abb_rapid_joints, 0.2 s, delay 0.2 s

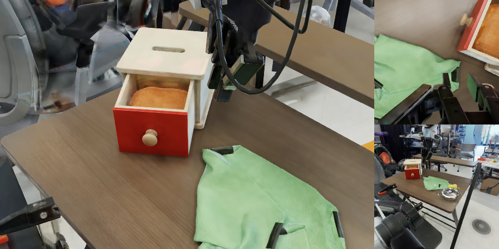R joints -4 40 21 -92 -7 119 29, 622 175 143, -21 9 -97, 19 98 5, 30. Camera 308 -349 527, 36 72 -59, 89 -45 0
MoveAbsJ [-4.4,40.0,21.1,-91.5,-7.3,118.7,28.9], vmax, fine, tool0;
g_MoveTo 30.2;

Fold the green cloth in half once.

MoveAbsJ [-3.7,54.8,21.4,-73.6,-4.7,111.2,27.1], vmax, fine, tool0;
g_MoveTo 29.6;
